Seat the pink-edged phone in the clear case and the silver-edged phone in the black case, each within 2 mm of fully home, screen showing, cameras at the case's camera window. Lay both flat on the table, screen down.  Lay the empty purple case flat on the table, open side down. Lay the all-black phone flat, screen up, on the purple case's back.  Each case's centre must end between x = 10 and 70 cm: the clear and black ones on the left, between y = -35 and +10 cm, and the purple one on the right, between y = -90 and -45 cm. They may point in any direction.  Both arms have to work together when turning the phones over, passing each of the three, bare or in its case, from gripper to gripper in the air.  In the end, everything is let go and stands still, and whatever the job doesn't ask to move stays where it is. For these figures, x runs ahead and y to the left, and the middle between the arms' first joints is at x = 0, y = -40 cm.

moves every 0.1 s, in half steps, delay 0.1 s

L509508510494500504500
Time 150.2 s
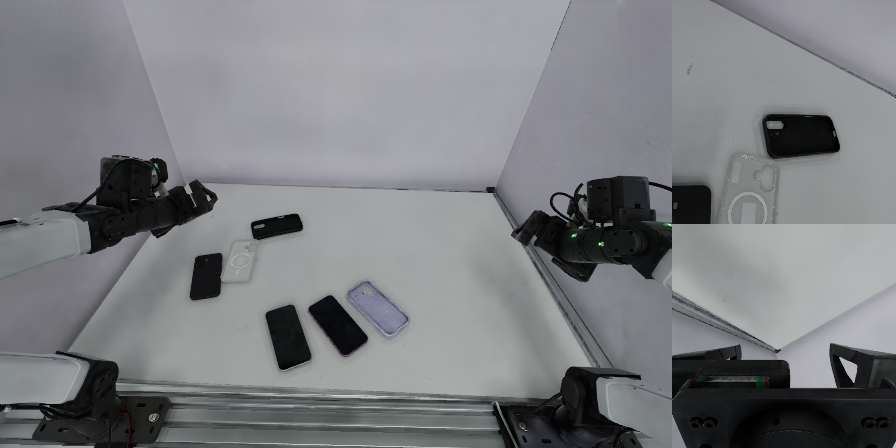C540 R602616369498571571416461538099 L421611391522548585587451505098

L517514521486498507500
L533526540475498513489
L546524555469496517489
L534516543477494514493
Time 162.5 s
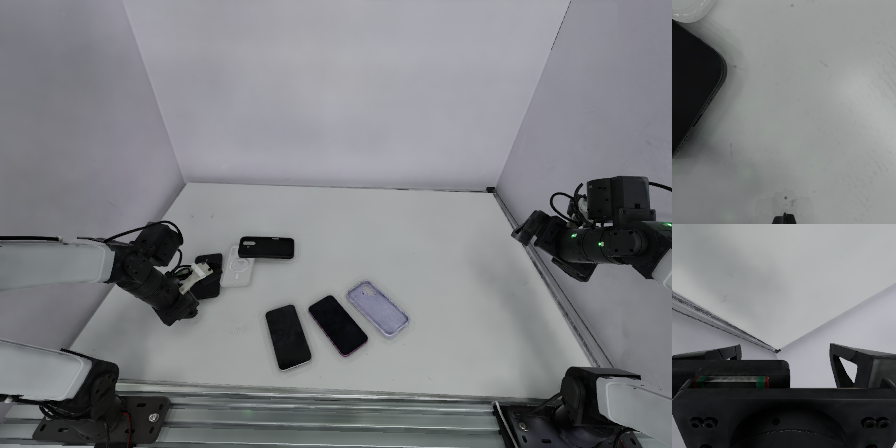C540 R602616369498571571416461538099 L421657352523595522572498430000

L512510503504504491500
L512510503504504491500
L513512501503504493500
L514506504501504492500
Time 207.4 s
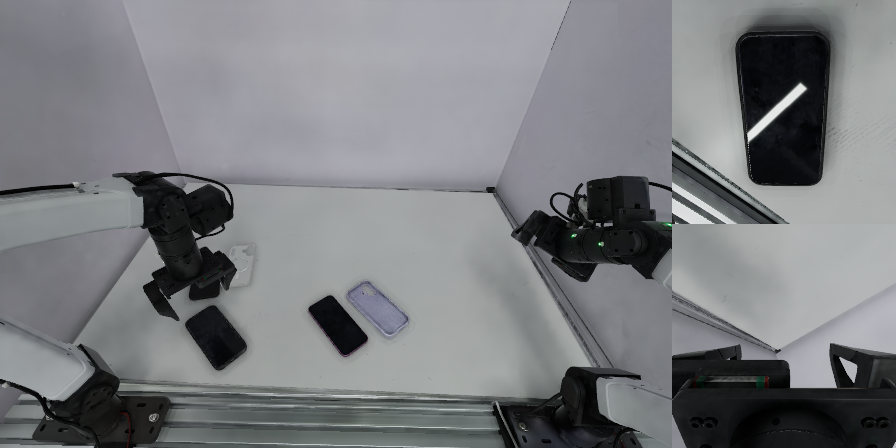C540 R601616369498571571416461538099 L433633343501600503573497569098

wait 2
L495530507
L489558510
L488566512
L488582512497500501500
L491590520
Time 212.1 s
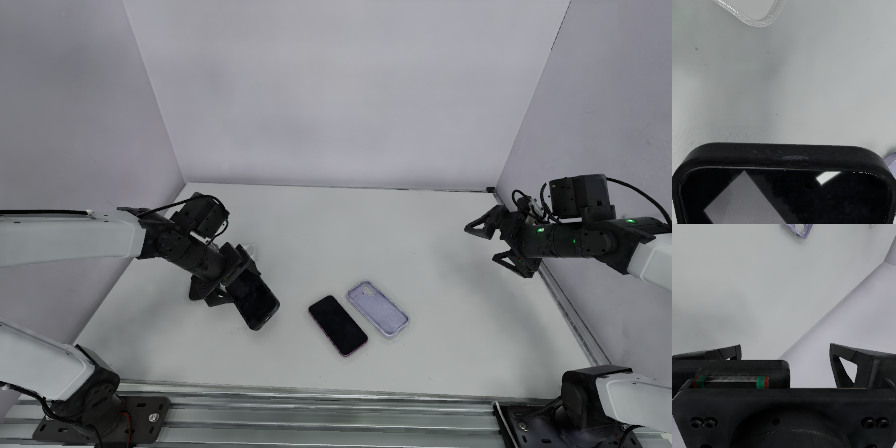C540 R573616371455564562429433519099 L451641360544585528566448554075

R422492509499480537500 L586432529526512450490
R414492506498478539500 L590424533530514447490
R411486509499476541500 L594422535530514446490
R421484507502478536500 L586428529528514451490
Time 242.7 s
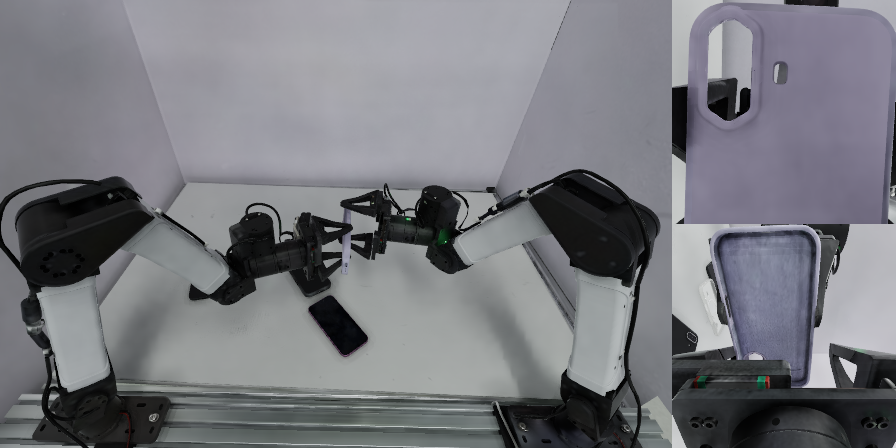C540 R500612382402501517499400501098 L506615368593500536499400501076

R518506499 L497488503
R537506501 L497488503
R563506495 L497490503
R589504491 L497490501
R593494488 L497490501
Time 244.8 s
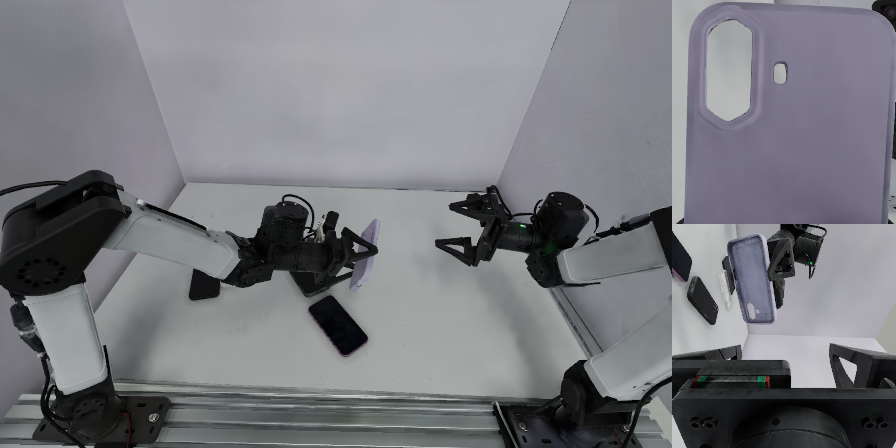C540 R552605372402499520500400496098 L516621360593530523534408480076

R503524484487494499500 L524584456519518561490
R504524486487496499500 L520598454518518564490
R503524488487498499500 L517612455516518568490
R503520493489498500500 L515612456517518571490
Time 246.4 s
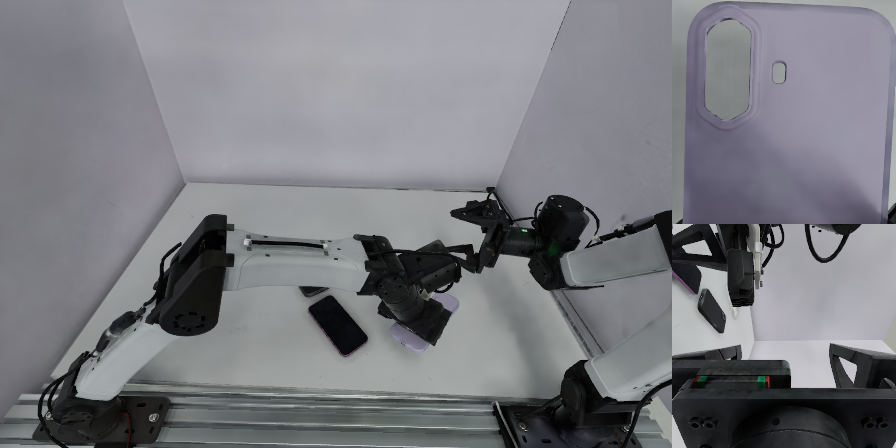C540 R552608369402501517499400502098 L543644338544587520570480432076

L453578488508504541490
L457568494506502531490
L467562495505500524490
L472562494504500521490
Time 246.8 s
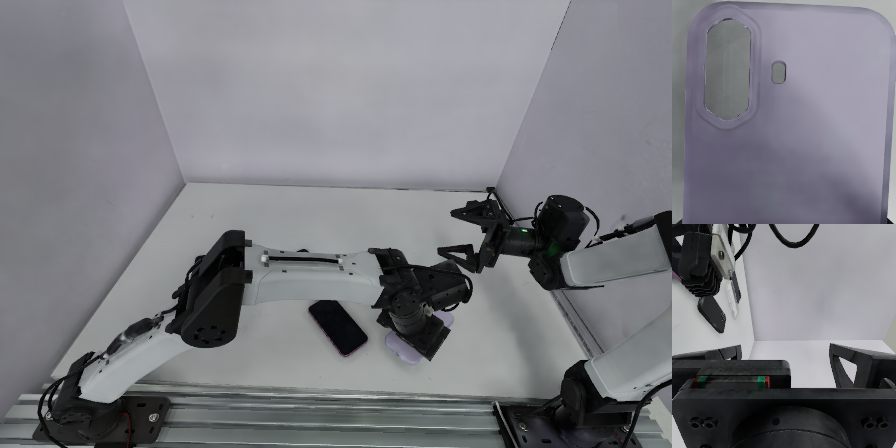C540 R552608369402501517499400502098 L541650336534591522570490429076

L473564492502500520490
L475564493503500519490
L475564493504500517490
L475564493504500517490
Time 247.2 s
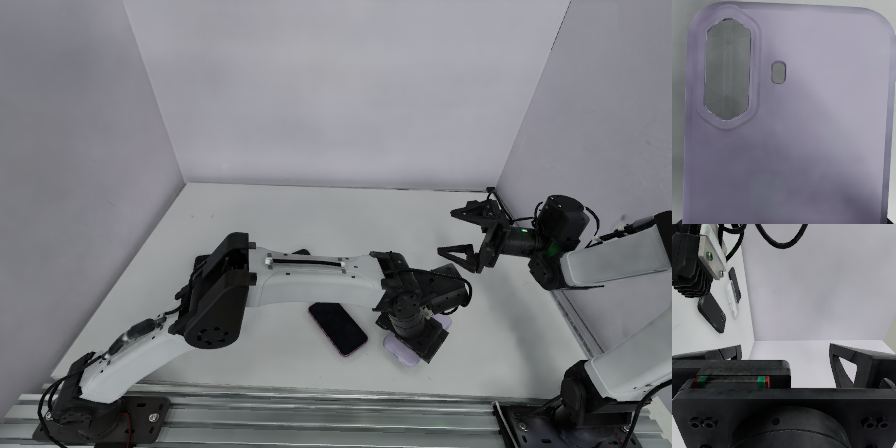C540 R552608369402501517499400502098 L540653336533592522570492429076

L473564492504500517490
L475558493502500516490
L475554493502500516490
L475552491501500518490
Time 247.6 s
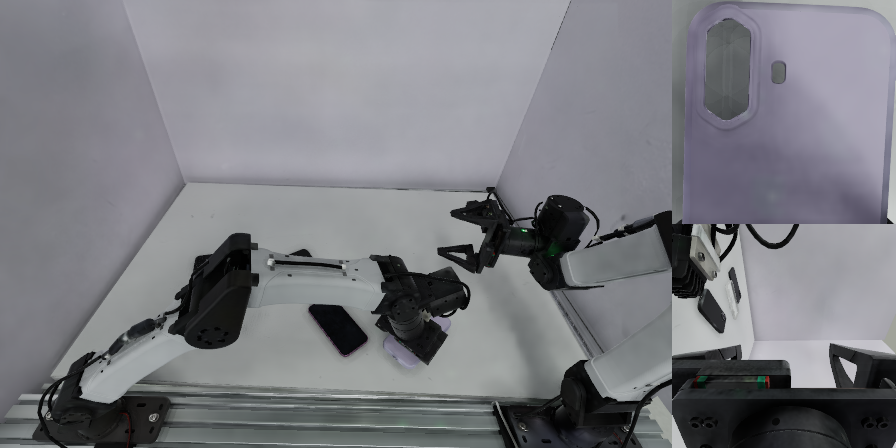C540 R552608369402501517499400502098 L540654336533592522570492430076

L474550491501500518490
L474552491501500518490
L474544491502500516490
L477532492501500513490
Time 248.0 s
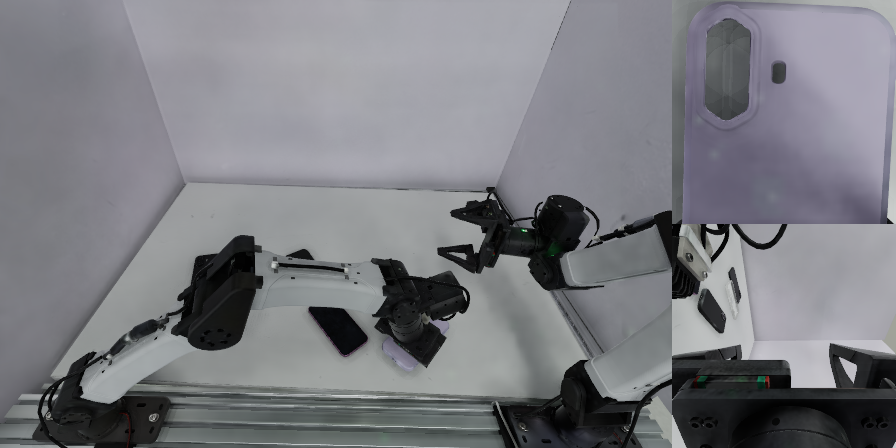C540 R552608369402501517499400502098 L540658336531592523571494430076

L484516493500500509490
L492504499
L497498501
hold
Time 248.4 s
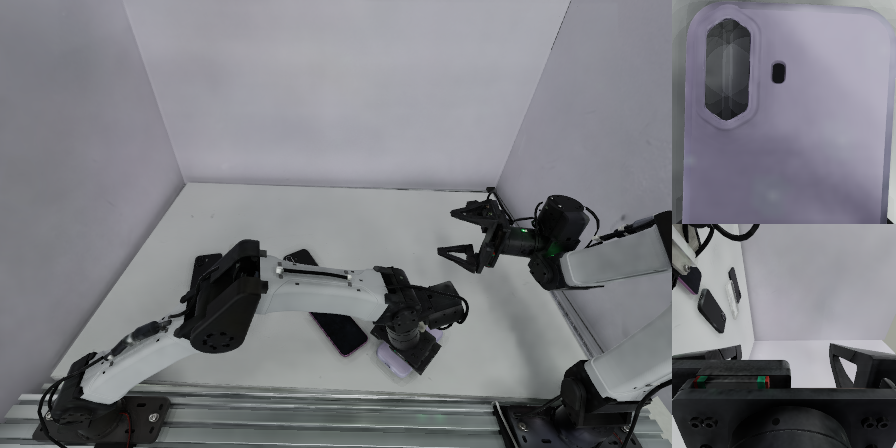C540 R552608369402501517499400502098 L537661335526594523571498429076

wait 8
L502500501
L502504501
L502506501
L503510499
L503512499
L503514499
L500514500500500500524
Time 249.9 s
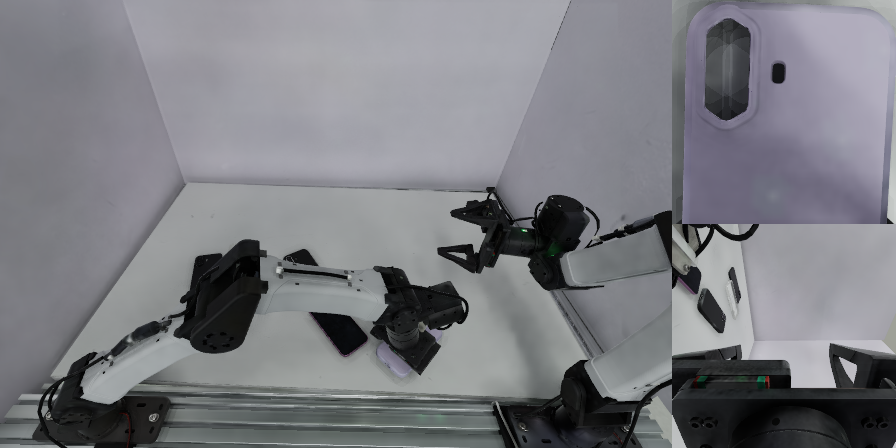C540 R552608369402501517499400502098 L537661335526594523571498429076

L500512500500500500524
L500512500500500500522
L500512500
L500512500
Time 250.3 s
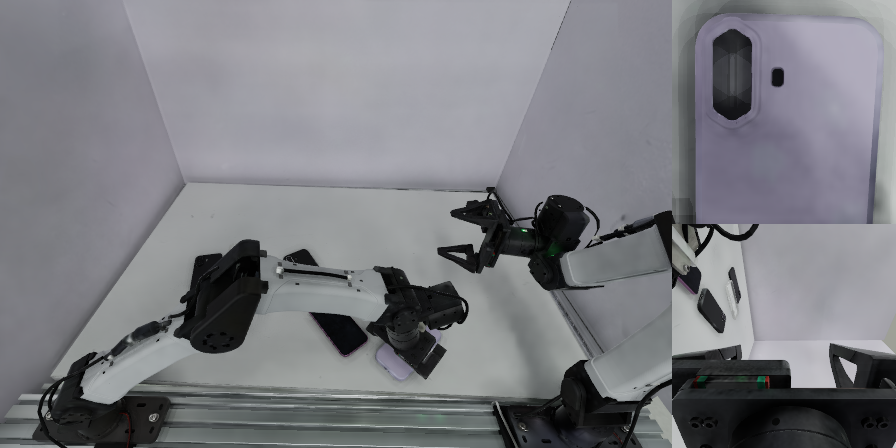C540 R552608369402501517499400502098 L537661335526594523571498429098

L498512499
L498510499
L498508499
hold
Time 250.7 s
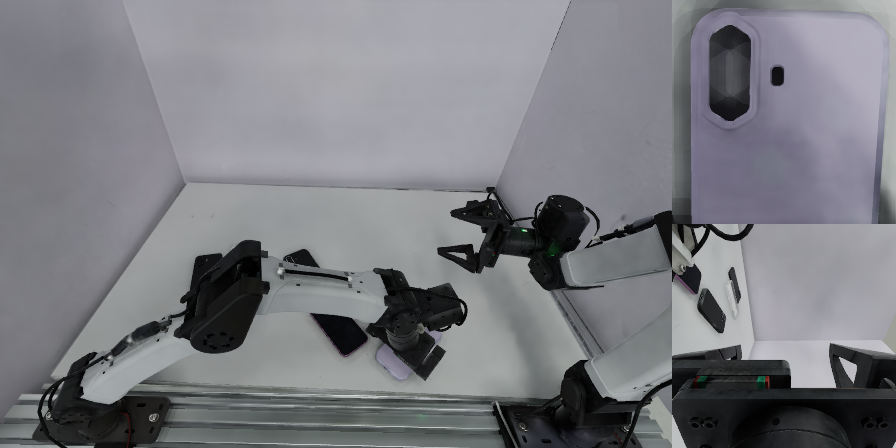C540 R552608369402501517499400502098 L537663335526594523571498429098

L500488500
L500474500
L500446500
L498420499
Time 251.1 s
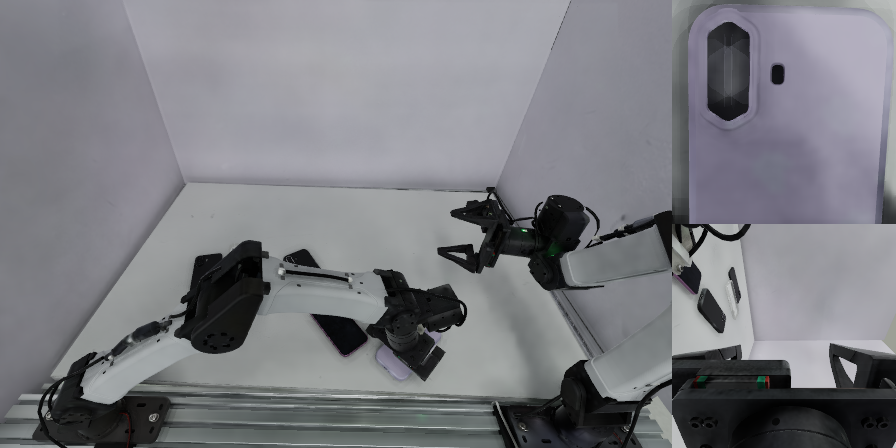C540 R552608369402501517499400502098 L537663335526594523571498429098

L498394499
L490384498
L479380497500496500500
L472378499497494501500
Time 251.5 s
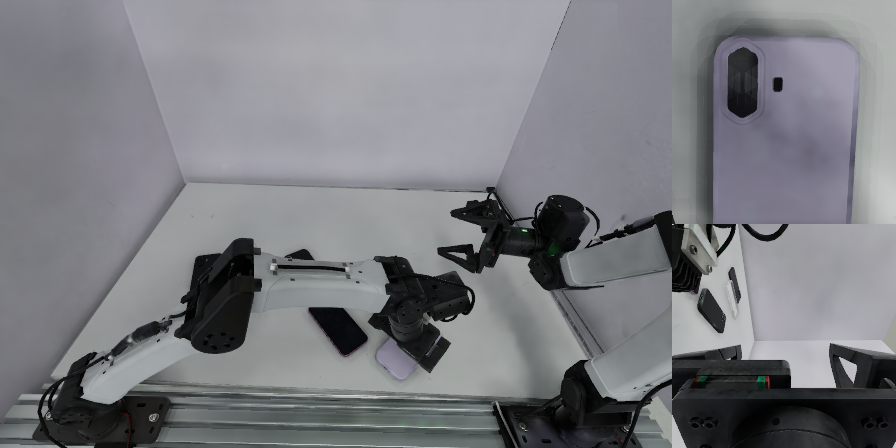C540 R552608369402501517499400502098 L538654335526594523571498429098

L463390504496482500500
L459396508493472497500
L449420511490460498500
L445430520488450497500
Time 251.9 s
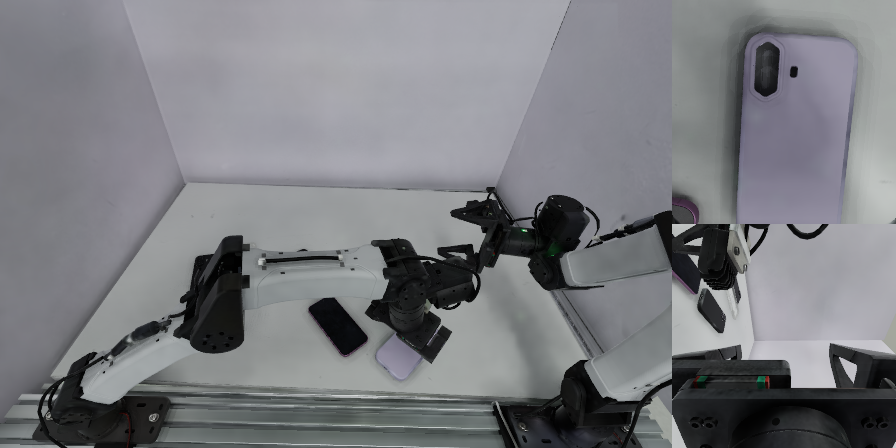C540 R552608369402501517499400502098 L534646335522595522575498434098

L447430527487444494500
L445434531486440492500
L446434529486440492500
L447438522485440494500
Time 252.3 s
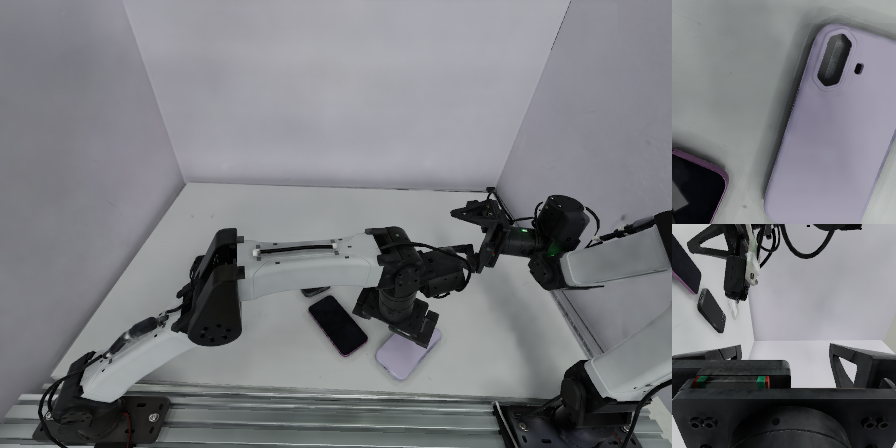C540 R552608369402501517499400502098 L528644339515596522589497454098

L448440519484442493500
L447444516483442495500
L446442518484440493500
L444442517483440495500
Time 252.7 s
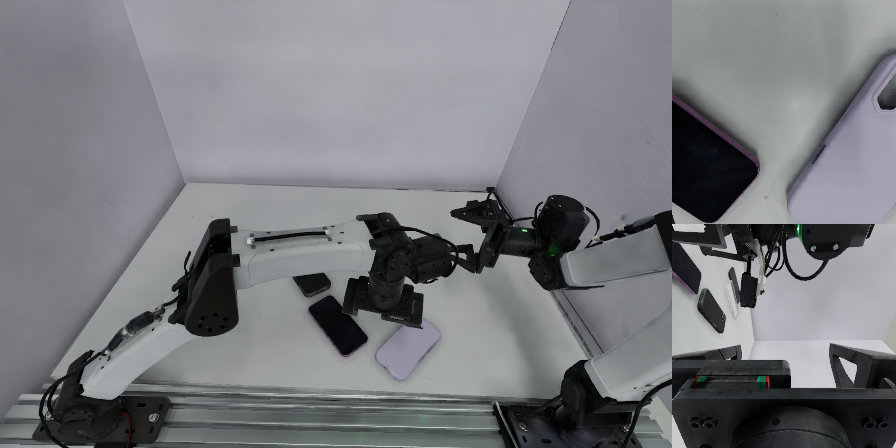C540 R552608369402501517499400502098 L522643343509598520598495479098

L443444516483440495500
L442446514483442495500
L442448512483442495500
L442446512483442495500
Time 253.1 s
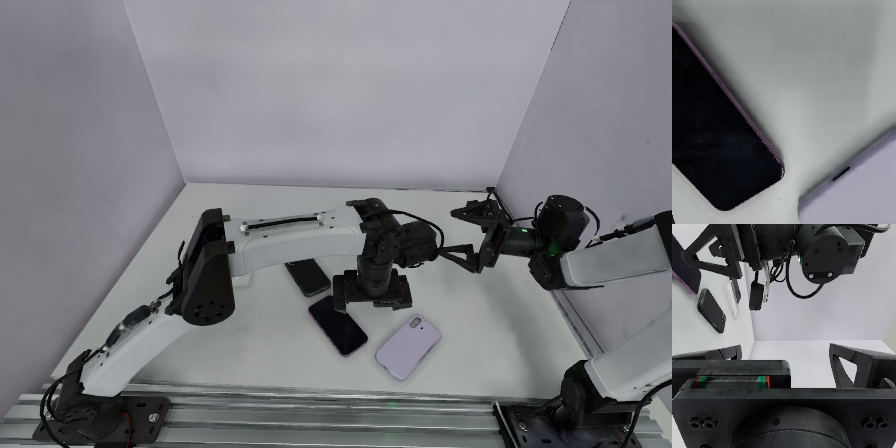C540 R552608369402501517499400502098 L516642347505599516600494507098

L445446511483440495500
L446448509484444497500
L455452504486456496500
L461452500488462497500
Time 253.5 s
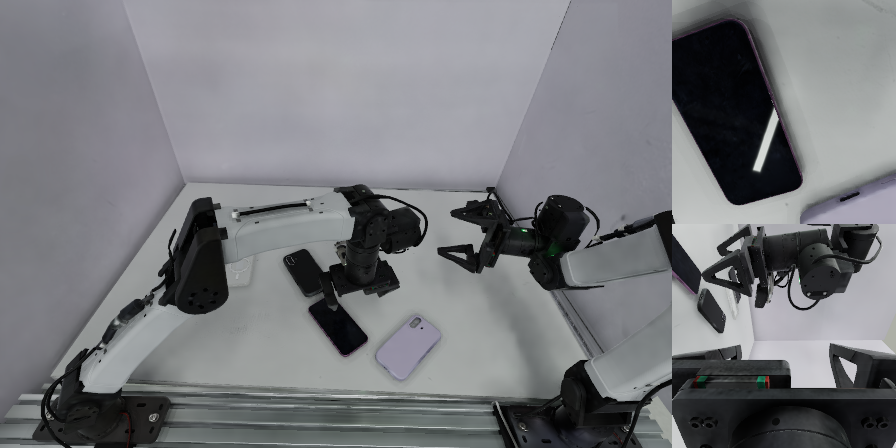C540 R552608369402501517499400502098 L509640351501599512594495532098

L464452497488468497500
L466450498489470495500
L466450498489470495500
L469450497491476496500
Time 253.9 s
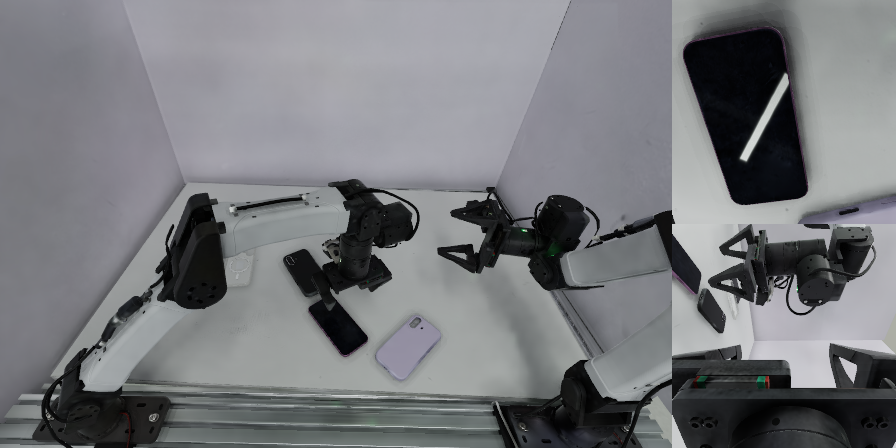C540 R552608369402501517499400502098 L506640352499600508589497546098

L471450496493478497500
L469454495493478497500
L471454496493480497500
L474454495493484497500
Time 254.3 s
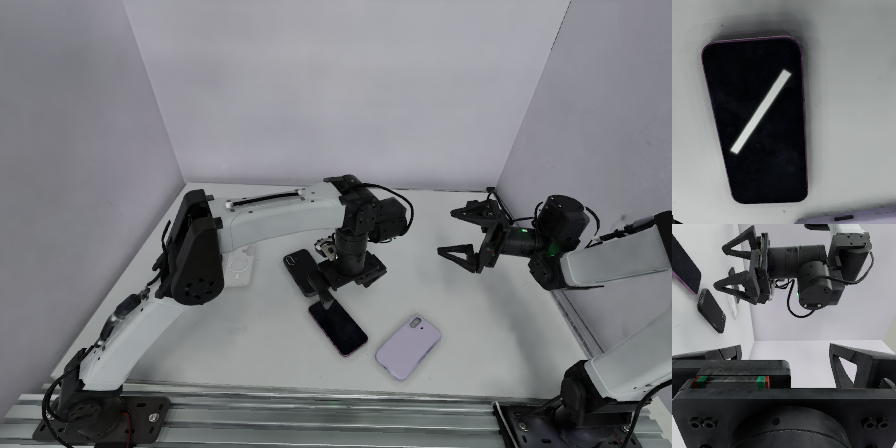C540 R552608369402501517499400502098 L504640353499600506584498554098

L481452494495488496500
L482454490495492496500
L485454489495494496500
L485454489495496496500
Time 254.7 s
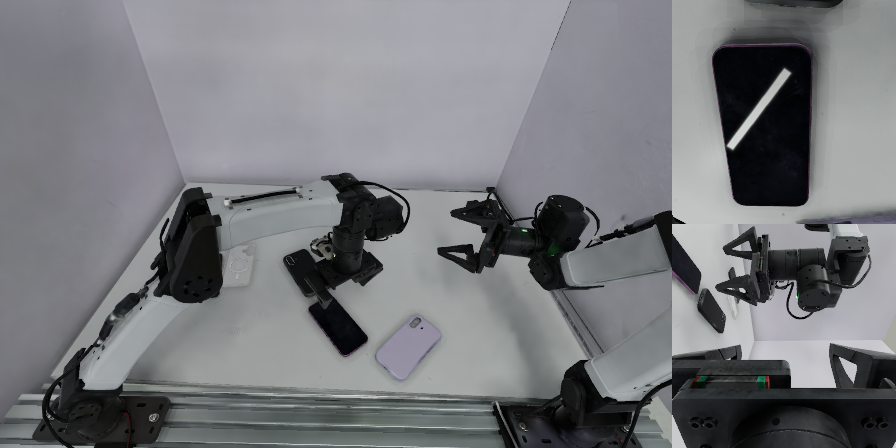C540 R552608369402501517499400502098 L503639354498600505582499558098

L486456492497496497500
L489468495
L496486500
hold
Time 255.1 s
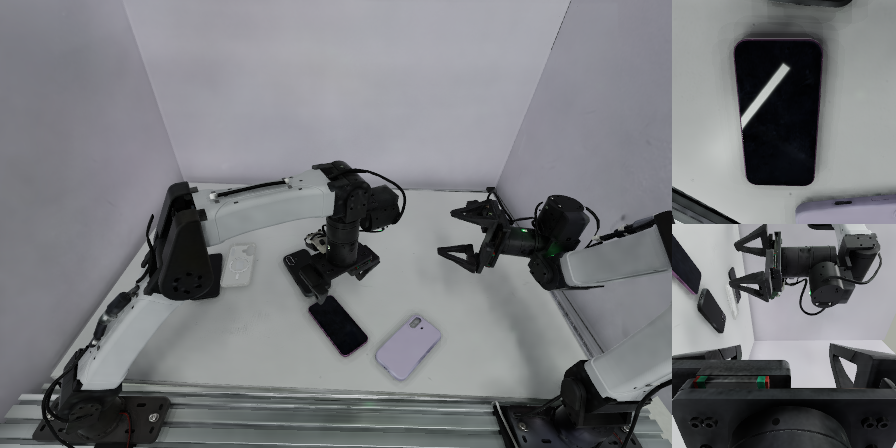C540 R552608369402501517499400502098 L501633352500600503580498559098

L504506502
L505508502
L504510502
L504510502
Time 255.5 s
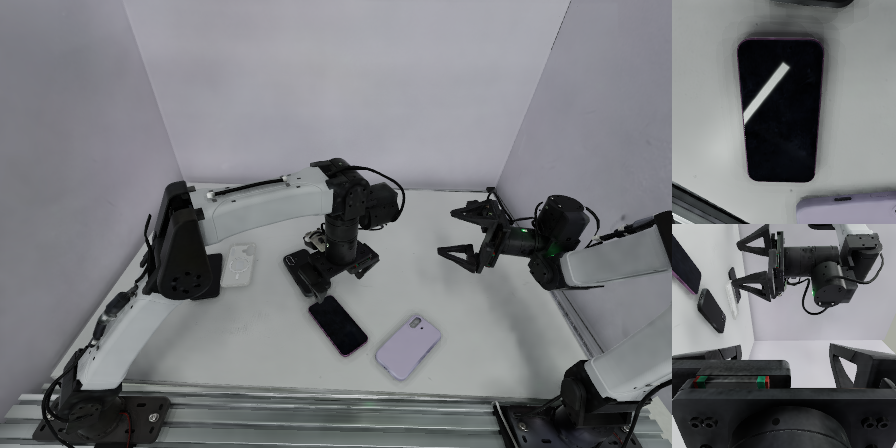C540 R552608369402501517499400502098 L501633352500600503580498560098

L504510502
L504510502
L504508502
L504508502
L504508502
L498538504
L492566508
L487572505
L489568510
L497558516504500491500
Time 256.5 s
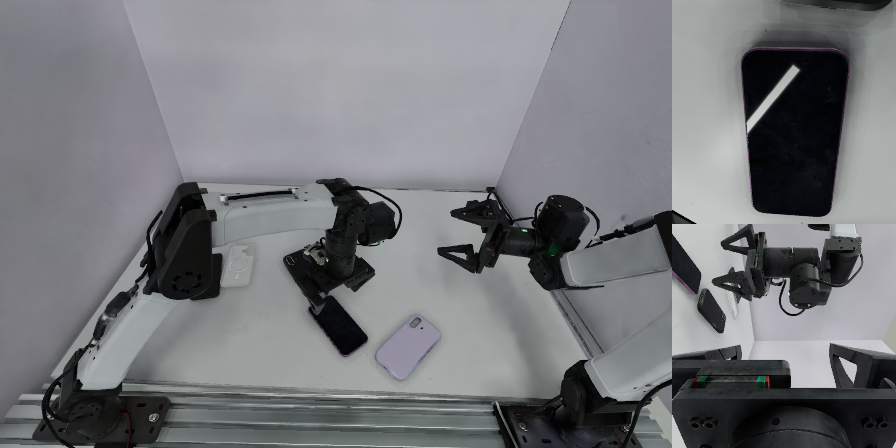C540 R552608369402501517499400502098 L499643352496600501580503560098

L498546514504502491500
L497546516505502489495
L501548518507502488495
L499542513504504491500
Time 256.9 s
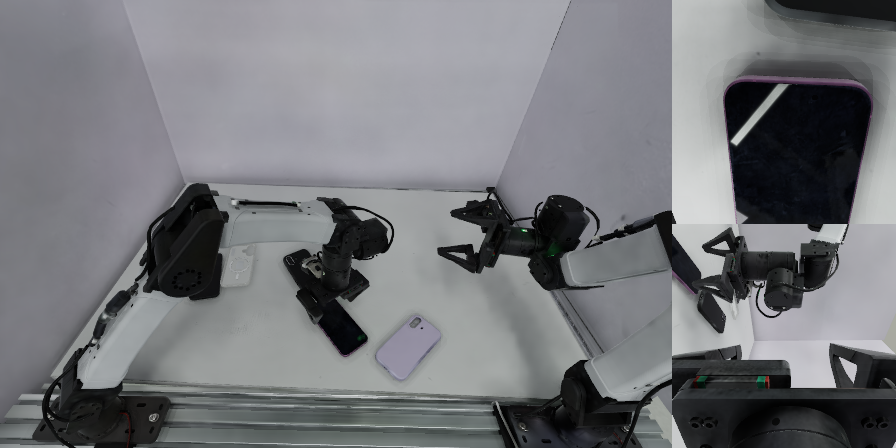C540 R552608369402501517499400502098 L497655353496600501579502561096

L502534510504504491500
L509528510506504492500
L503534503502504495500
L497536501
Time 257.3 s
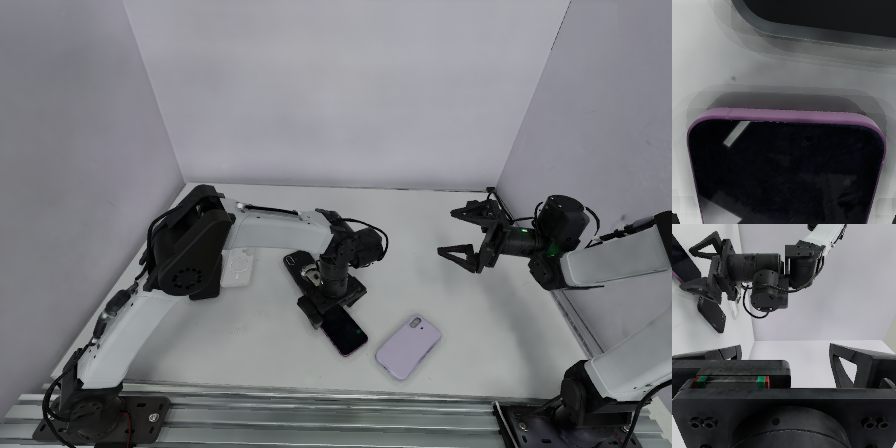C540 R552608369402501517499400502098 L497661355500600503579499561094

L496534500
L493534497
L491528496
L485528494498504504500
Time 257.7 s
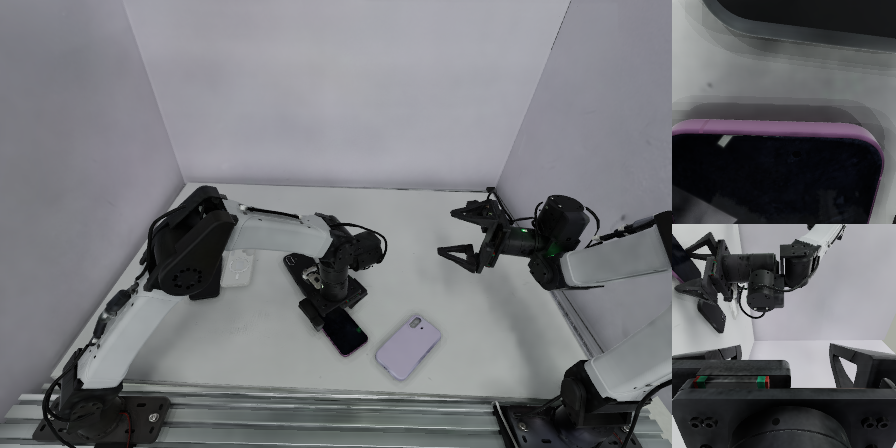C540 R552608369402501517499400502098 L498663355502600504579496561094

L485528494
L485528494498504504500
L485528494498504505460
L485528494498504505460
L491526496498504504471
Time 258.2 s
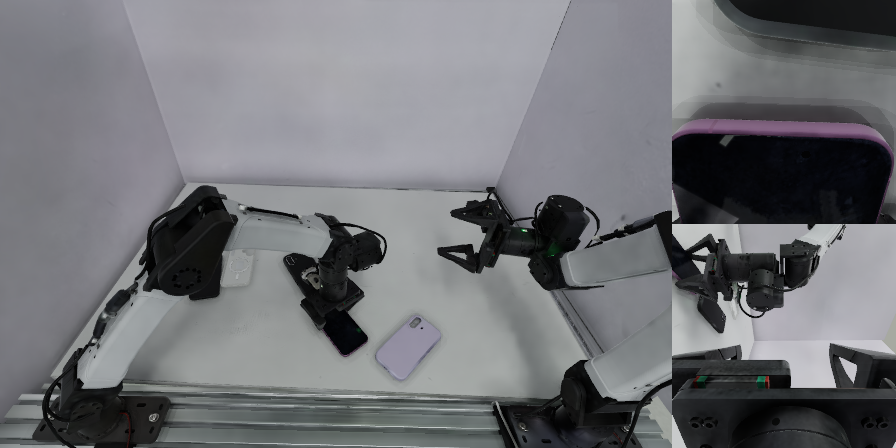C540 R552608369402501517499400502098 L498664355501600503579497561076

L491524496498504504480
L490524498498504504480
L491524496498502504480
L491508496
L491494496
L491464496
L491434496
L482414507499506502490
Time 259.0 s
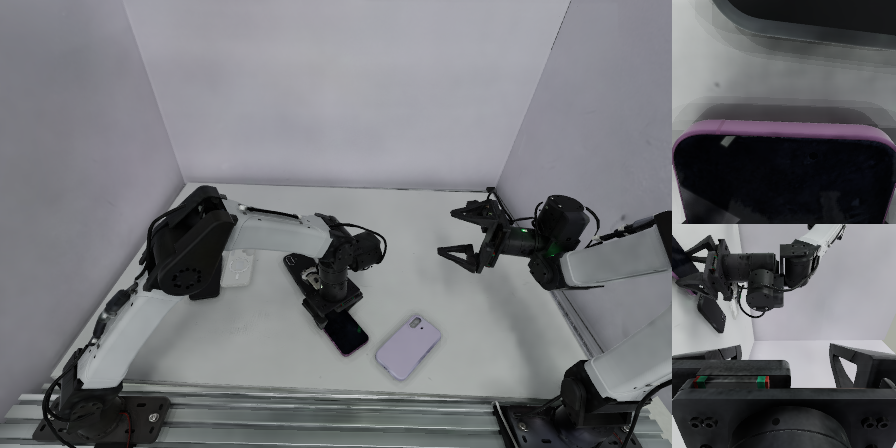C540 R552608369402501517499400502098 L497663355500600503579498561071

L471400516500510500490
L447410531501516498490
L429414543502522496490
L431422542502522495490
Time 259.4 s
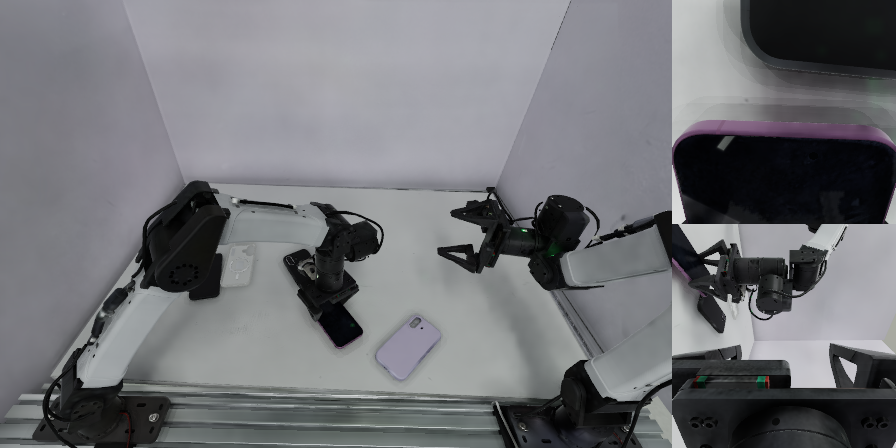C540 R552608369402501517499400502098 L494658358499600502581500558071

L423438541502526496490
L425452537501530498490
L420462539501534498490
L443460530502528495490
